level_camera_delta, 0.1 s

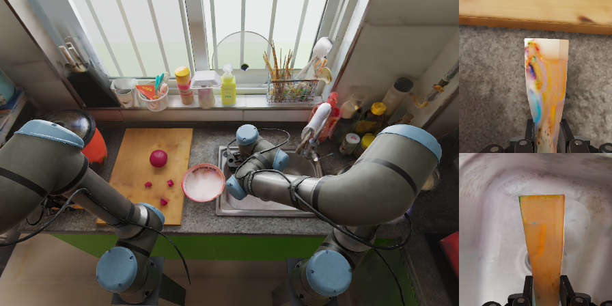R 87 988 537, 11 99 2, -18 0 98, 28. L -671 1002 414, 39 92 3, 7 0 -100, 25. Camera 1187, -1 83 56, 100 2 0

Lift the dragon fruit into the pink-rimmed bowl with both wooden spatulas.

R496484505501495500472 L501500499502494494475
